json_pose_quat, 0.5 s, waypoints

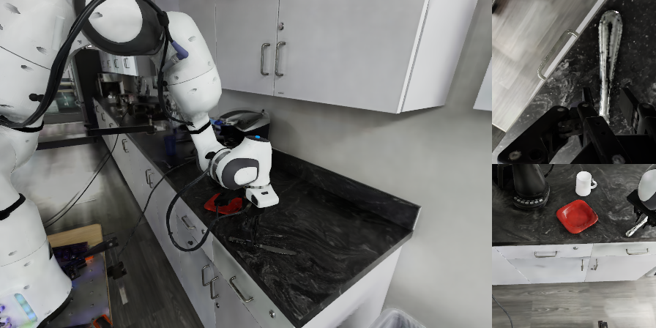R 547 -37 25, -2 1 -100, 77 64 -1, 34. Camera 178 -562 545, 51 78 -37, 84 -54 2
{"arm": {"position": [0.547, -0.037, 0.025], "rotation": [0.011, -0.426, -0.904, 0.002], "gripper": 0.034}}

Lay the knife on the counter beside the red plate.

{"arm": {"position": [0.550, -0.039, 0.016], "rotation": [0.002, -0.426, -0.905, 0.001]}}
